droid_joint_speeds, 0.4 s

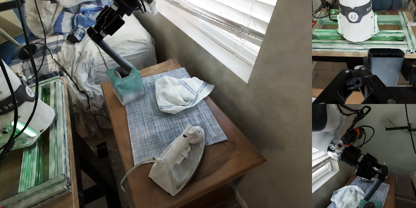R joints -5 17 15 -123 2 79 11, 286 78 317, -87 -6 -49, -5 100 -4, 51. Camera 273 -488 551, 19 65 -74, 91 -40 -12

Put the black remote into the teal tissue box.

[0.06, 0.15, 0.04, 0.13, -0.01, -0.16, 0.01, 0.87]
